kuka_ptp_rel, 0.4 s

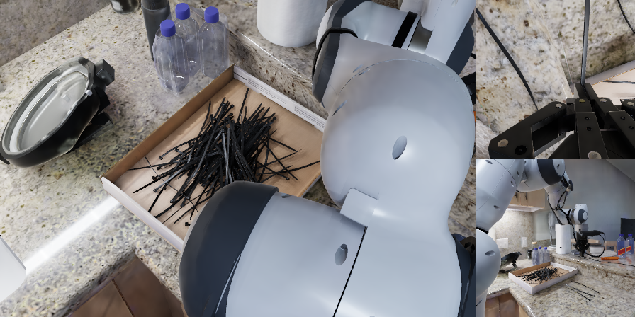R joints 1 29 5 -89 0 124 -51, 716 64 164, 8 4 -100, -83 55 -5, 4. Camera 98 12 861, 49 28 -82, 50 -86 0

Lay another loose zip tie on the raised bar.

PTP_REL {A1 -3.71, A2 3.38, A3 -0.54, A4 5.72, A5 -0.33, A6 -3.08, A7 -9.07}
GRIP(0.2)
